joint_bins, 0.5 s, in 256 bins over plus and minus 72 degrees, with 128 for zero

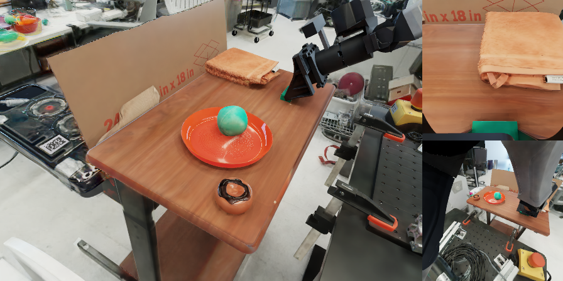R joints -18 130 81 8 -18 -14, 533 -130 14, 77 7 -63, 8 -100 -1, 57. Camera 382 508 351, 39 -66 -64, -82 -56 7

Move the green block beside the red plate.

139 106 106 130 130 129 58
